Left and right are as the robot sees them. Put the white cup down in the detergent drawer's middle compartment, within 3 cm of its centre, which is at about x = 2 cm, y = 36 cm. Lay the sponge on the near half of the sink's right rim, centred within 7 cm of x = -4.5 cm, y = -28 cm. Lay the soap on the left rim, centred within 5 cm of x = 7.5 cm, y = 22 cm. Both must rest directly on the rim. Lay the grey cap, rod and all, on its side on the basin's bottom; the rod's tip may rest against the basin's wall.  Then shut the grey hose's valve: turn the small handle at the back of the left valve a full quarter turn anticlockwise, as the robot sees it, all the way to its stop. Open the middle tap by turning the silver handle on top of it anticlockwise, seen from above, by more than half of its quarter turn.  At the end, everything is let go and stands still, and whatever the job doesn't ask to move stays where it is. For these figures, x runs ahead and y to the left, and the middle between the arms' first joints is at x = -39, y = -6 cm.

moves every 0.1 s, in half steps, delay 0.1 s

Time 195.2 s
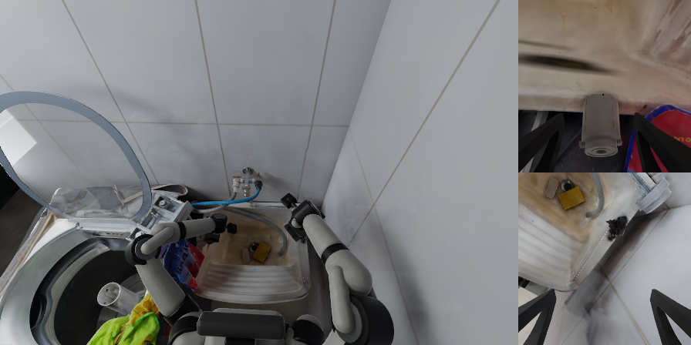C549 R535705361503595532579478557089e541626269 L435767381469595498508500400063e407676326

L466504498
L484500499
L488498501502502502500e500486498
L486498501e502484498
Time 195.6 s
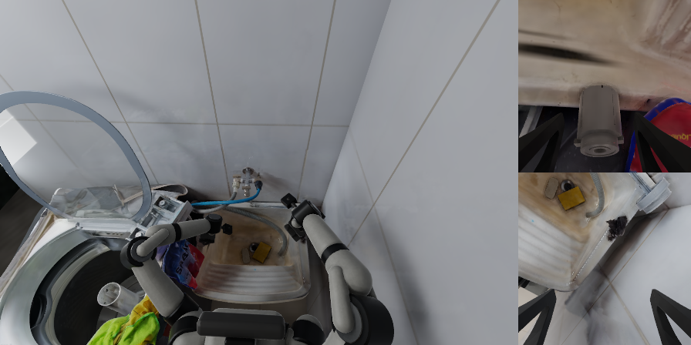C549 R535705361503595532579478557089e541626269 L430768381469595498508500400063e404675324

L484500499
L488500499
L486502497
L486500499
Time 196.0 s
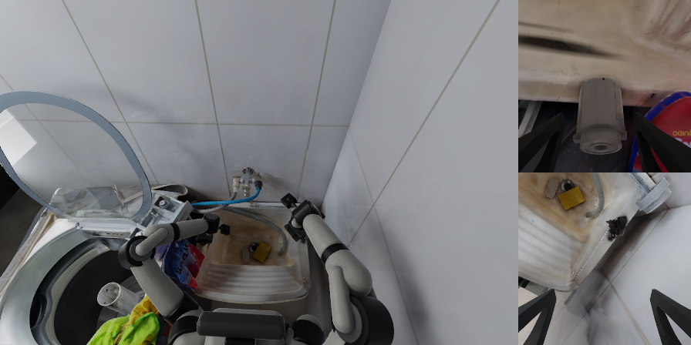C549 R535705361503595532579478557089e541626269 L427768381468595498508500400063e404674323

L490500499
L494498500
Le504490502
Le504490502
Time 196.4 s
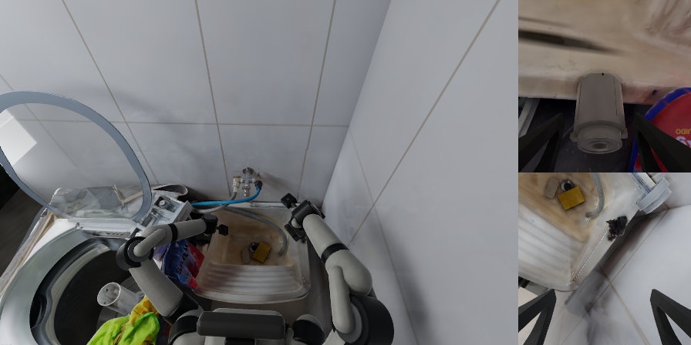C549 R535705361503595532579478557089e541626269 L425769381468595498508501400063e403674323

hold
hold
hold
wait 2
R500500500500500500460 L500500500500500500470
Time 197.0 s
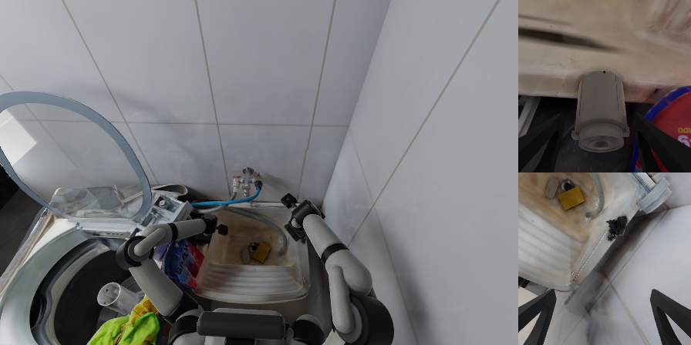C549 R535705361503595532579478557089e541626269 L424768381468595499508501400063e403673323

R500500500500500500460 L500500500500500500470
R500500500500500500472 L500500500500500500483
R500500500500500500492 L502500500500500500491
L502500500500500500491
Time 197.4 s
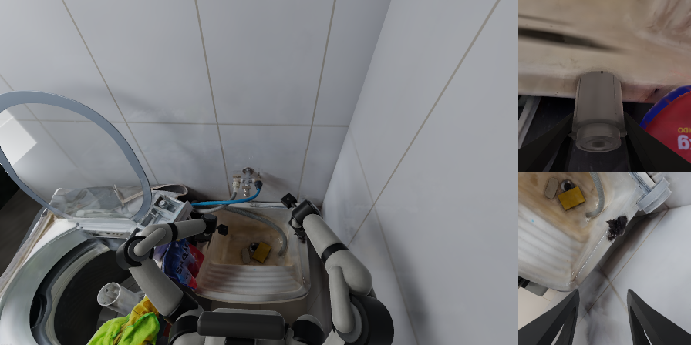C549 R535705361503595532579478557045e541626270 L425768381468595498508501400043e403672322

L500500500500500500491
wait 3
R501518524498490494500 L504474492496506498490
R503536548495482488500 L509450485494510496490
R503542548493482490500 L507444490496508496490
R496544544493480490500e526520567 L503442490492512494490
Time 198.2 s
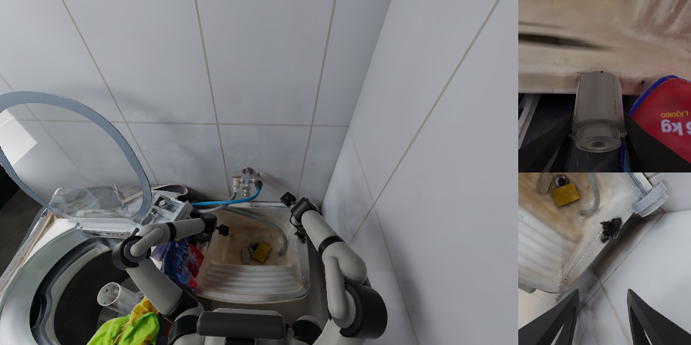C549 R537709366506595531574475562045e540627276 L426763379470595497503498400043e403668320

R499544554495478488500e530526570 L501440478484518493490
R508546544494486492500 L501442482488516495490
R516548541493486490500 L498434492492520494490
R503548550495480488500 L491432488488524495490
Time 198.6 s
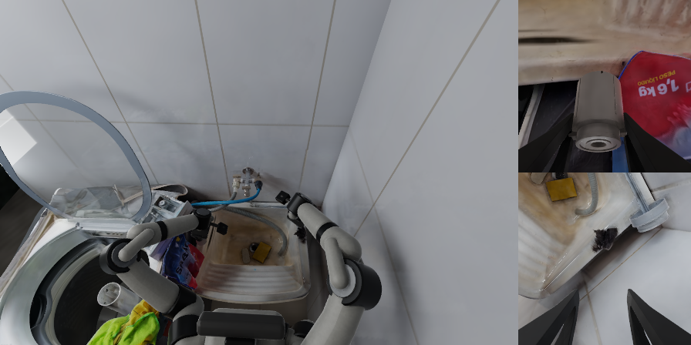C549 R537716376509595529563472572045e543631288 L427752375473596492490489401043e401660314

R498544544495482490500e507528556 L490438495490518497490
R500548540495482490500e513532553 L488434505494520496490
R500550546496482492500 L482432505494522496490
R504544544495484490500 L480436507496520496490
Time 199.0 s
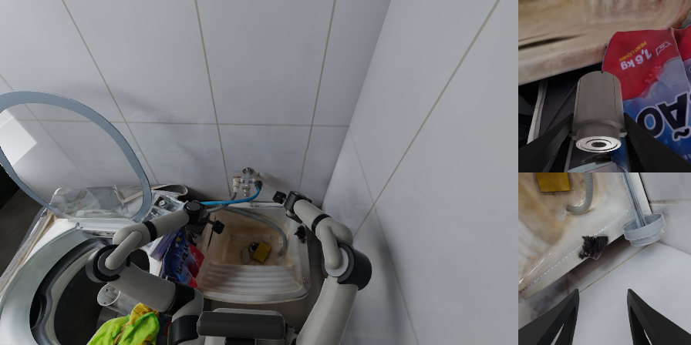C549 R538724386512595529551469580045e543636298 L426740373475596488474481405043e398655307

R494550542495482490500 L483432511502522496490
R495552550497480490500 L480434505502524496490
R500548540497484490500 L484442503502520498490
R500552538497484490500e498542544 L484440505504520498490e500474470
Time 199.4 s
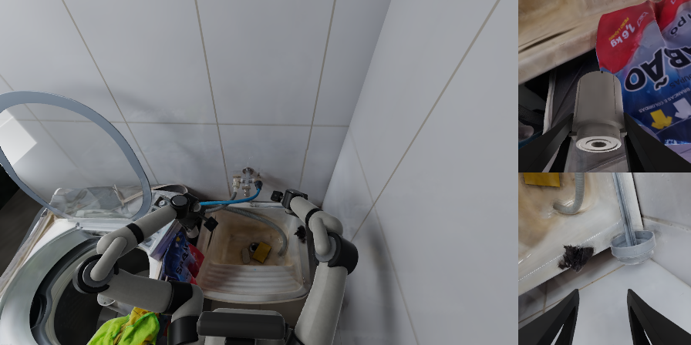C549 R537732396515594530539466586045e541642308 L423728374476597491457481412043e394653300

R496554546497482488500e496548546 L484440501504524498490e502468466
R494550540498486492500 L486442505508522498490
R488552539498486494500 L490442507510522497490
R489552547500484492500 L486448501508524498490e500478466
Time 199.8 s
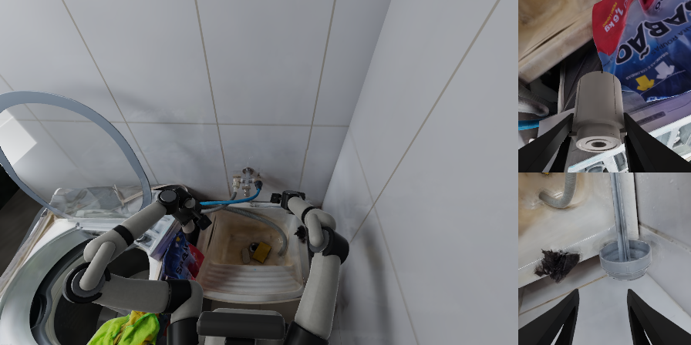C549 R539742404520593531527464589045e539651316 L421717373477597498442485420043e393649294

R492548538498486492500 L488454499506520498490e510468471
R490556533498486494500 L486448507512520499490
R494560540500486492500 L482448509514524499490
R496556532500490494500 L484462507510520497490e505484478
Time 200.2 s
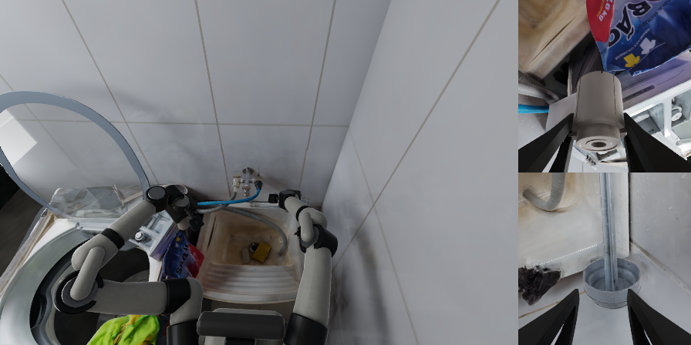C549 R538750414521592534517462591045e536659322 L418708372478597506430488430043e393645288

R489536511498494498500 L476464509512524497490e505484478
R492514500 L461462512514530501490
L449470517516532499490
R502498504 L447480517516532497490
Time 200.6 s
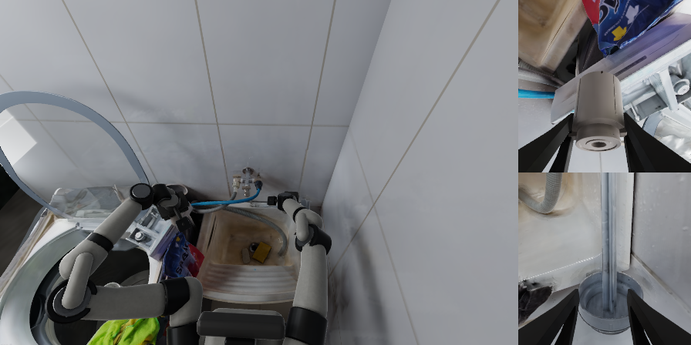C549 R537756416522592534513463592045e534665325 L412702374481597517417493445043e392645284

R500498504 L441492515514532495490
L439494515514532495490
Re510502501 L441504513512530495490
Re510502499 L453510513508528496490
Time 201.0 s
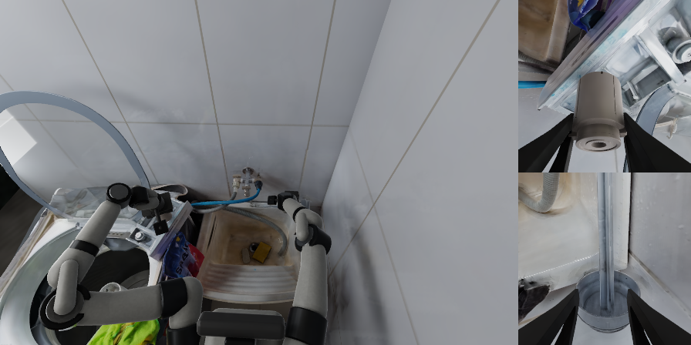C549 R537756417522591535512462592045e534665325 L400701376488595529406499466043e388650282

R502504494 L464510510506522496490
R506504494 L476516509504516496490
R502502496 L484518509502512496490
L488518509500510496490
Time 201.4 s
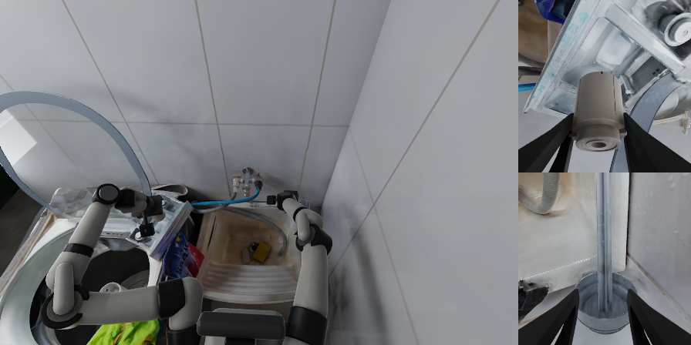C549 R536756417521591535512462592045e535665326 L394704378495594534402502481043e385656284

L488516507500508496490
L490514507502506498490
L490514505500506498490
L490514505500506498490
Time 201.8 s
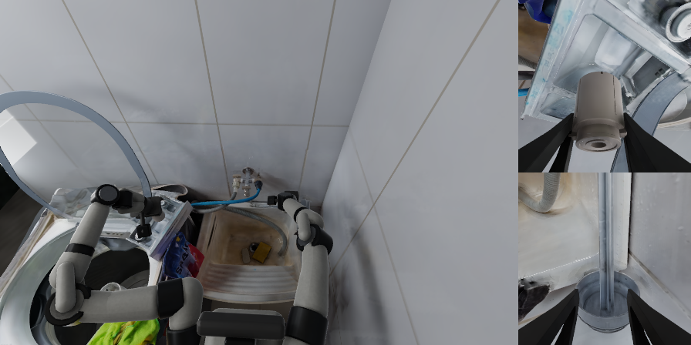C549 R537756416522591534512463592045e535665325 L392707379499594534401503487043e384660286

L488512507502506498490
L492510504
L494508500
L496504500
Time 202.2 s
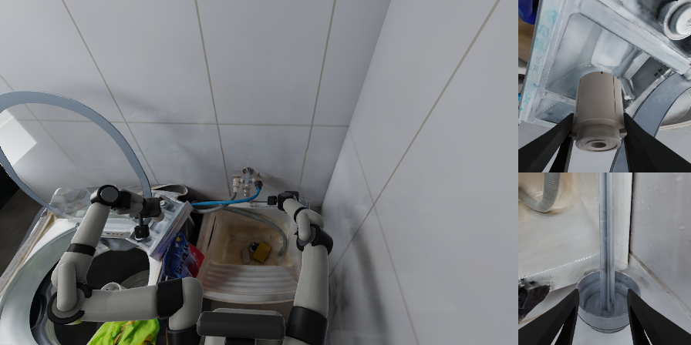C549 R537756416522591534512463592045e535665325 L391708380501594535400504491043e383662286

L496502500
L496502500
L496502500
L496502500
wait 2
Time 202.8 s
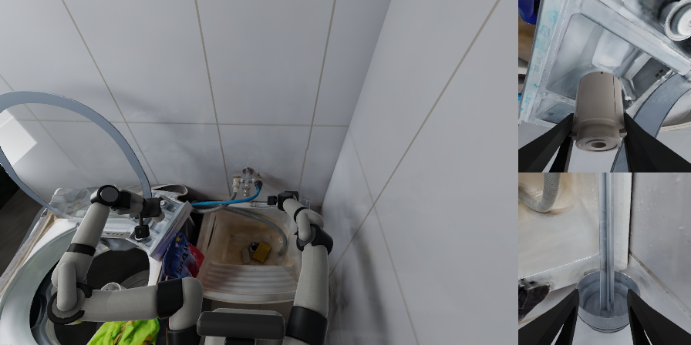C549 R537756416522591534512463592045e535665325 L391709380501594535401504491043e383662286

hold
hold
L494526496500498500490
L490546493500494500490
L495538490
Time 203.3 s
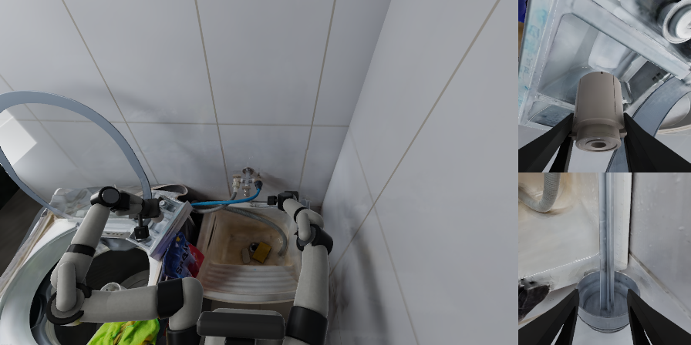C549 R537756416522591534512463592045e535665325 L389712379501594535401505489043e383660286

L500524500
L500522506
L504528502
L504520500
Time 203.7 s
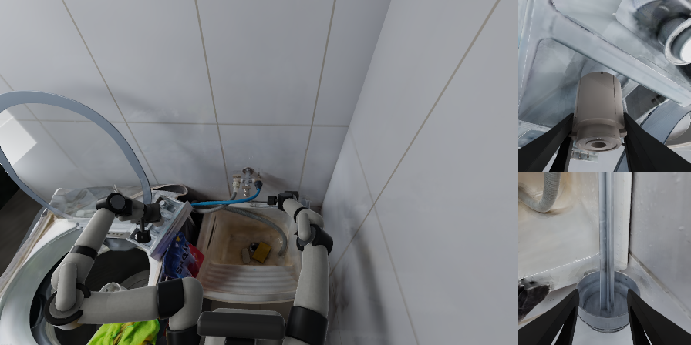C549 R537756416522591534512463592045e535665325 L388718379500594535401504487043e384659284

L502514502
L504514502
L506520500
L506520500
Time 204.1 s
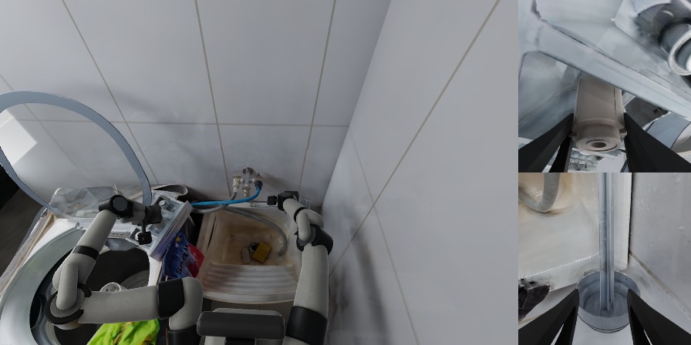C549 R537756416522591534512463592045e535665325 L388721379500594535401504487043e384659285

L504518502
L504516502
L504512500
L506508500
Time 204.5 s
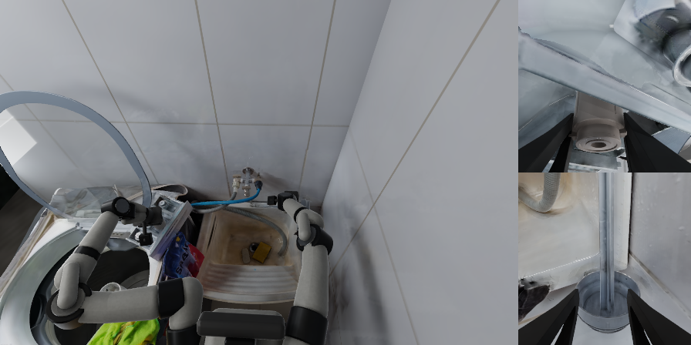C549 R537756416522591534512463592045e535665325 L387724379499594535401504487043e384660285

L506502502
L506500502
L506502502
L504502502
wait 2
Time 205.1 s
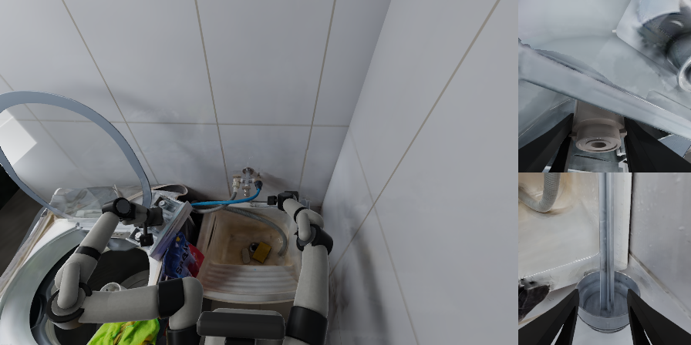C549 R537756416522591534512463592045e535665325 L388725379500594534401504488043e384660285

hold
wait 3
L500500500500500500515
L502500500500500500515
L502500500500500500512
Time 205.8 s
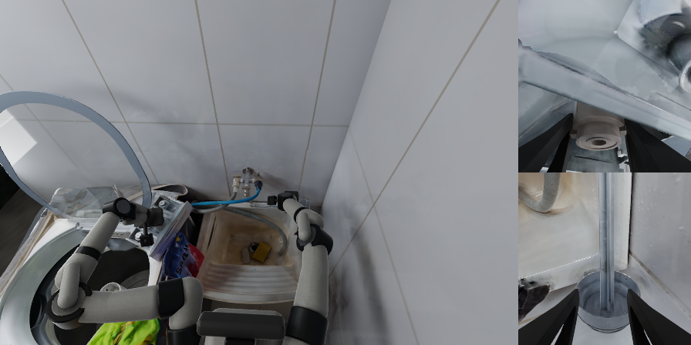C549 R537756416522591534512463592045e535665325 L388725379500594534401505488050e383660285

hold
hold
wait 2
L498484498
L500470496
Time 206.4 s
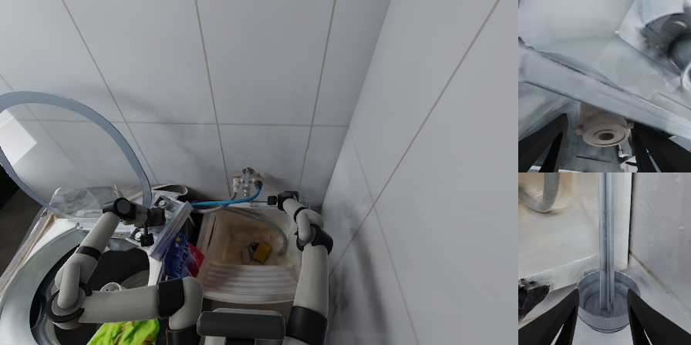C549 R537756416522591534512463592045e535665325 L388725379500594534401505488057e384660285

L500458494
L498450494
L496434494
L496420494
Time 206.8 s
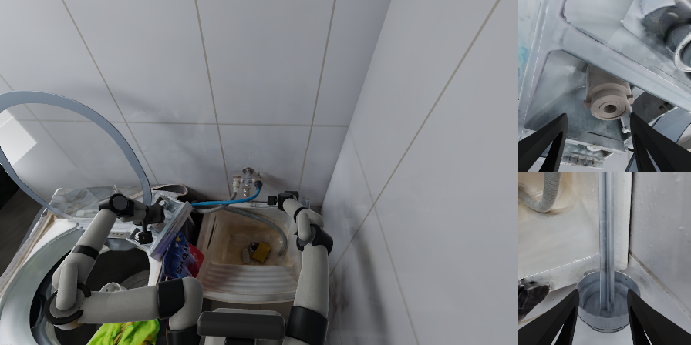C549 R537756416522591534512463592045e535665325 L390717378501594534401505489057e384658284

L523444485504492492500
L551478473507488482500
L562496463503488478500
L563488475507488478500
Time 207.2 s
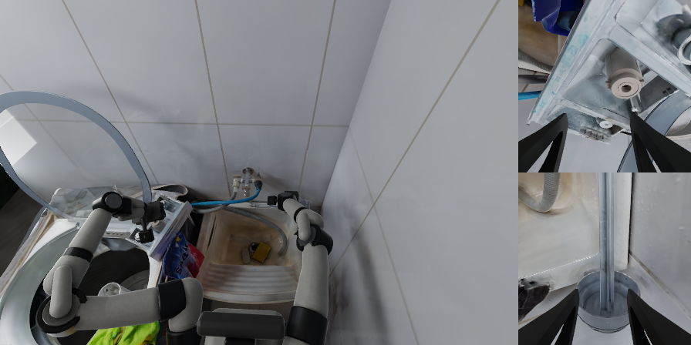C549 R537756416522591534512463592045e535665325 L396710375506593536402513482057e387651279

L563488479509486477500
L559500477505490480500
L557510483503488478500
L562516491501484474500
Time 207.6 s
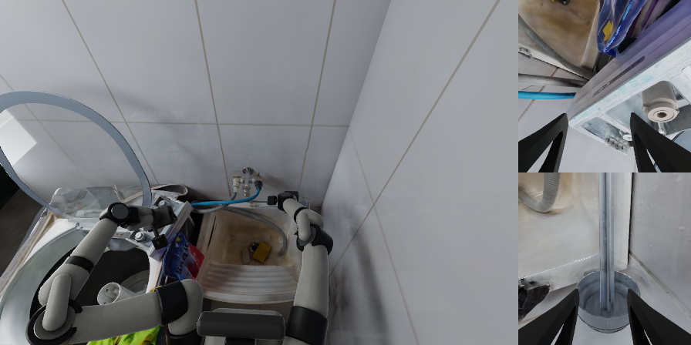C549 R537756416522591534512463592045e535665325 L408710371516590541407528475057e391645272

L551518489499488478500
L544528498495488480500
L542542506491484478500
L540544504489488483500
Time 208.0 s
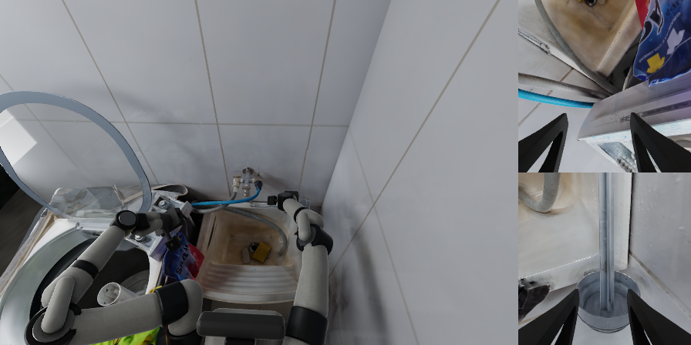C549 R537756416522591534512463592045e535665325 L419714370526587543416542465057e391645271

L540554502485486483500
L543554510483482483500
L538548506485486485500
L538550506483486485500
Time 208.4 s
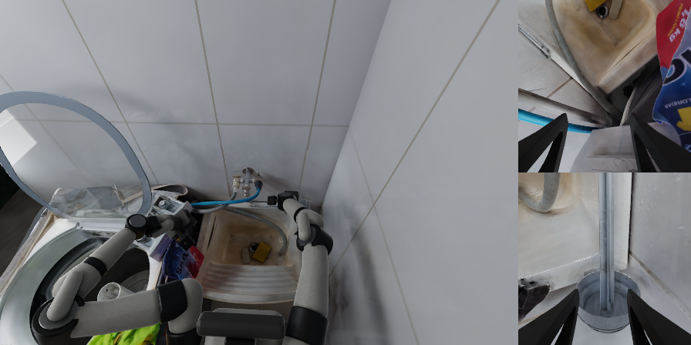C549 R537756416522591534512463592045e535665325 L426724372532587537426548452057e388651276

L541552510479482485500
L534546504483488489500
L538546502481486489500
L540548508477480489500
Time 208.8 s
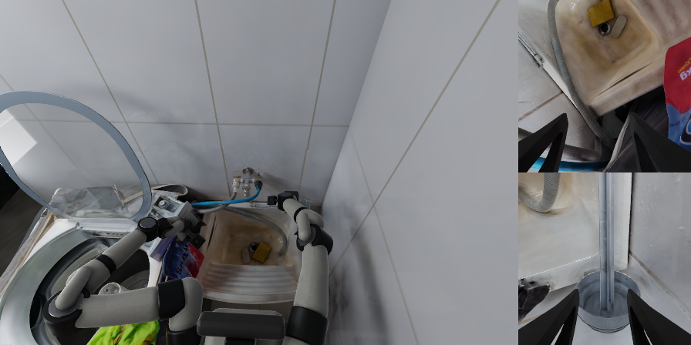C549 R537756416522591534512463592045e535665325 L433733374535588531437547438057e384659282

L536536502483488491500
L540538498482486493500
L542544506476478495500
L540532500484488495500
